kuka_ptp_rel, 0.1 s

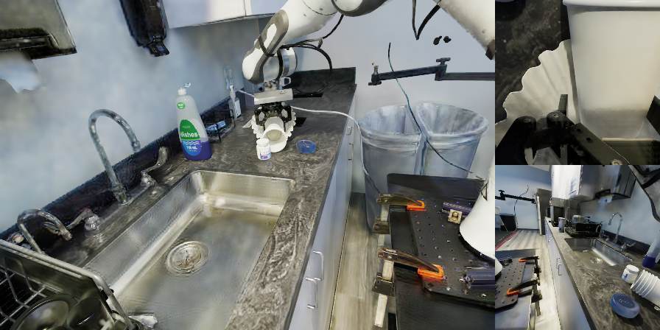R joints -19 46 -20 -84 16 128 28, 592 -408 183, -2 -1 -100, 95 31 -2, 77. Camera 275 538 569, 39 -80 -46, -92 -37 -14

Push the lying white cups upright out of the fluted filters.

PTP_REL {A1 -0.05, A2 0.29, A3 0.09, A4 0.05, A5 0.07, A6 0.26, A7 -0.02}
GRIP(76.0)
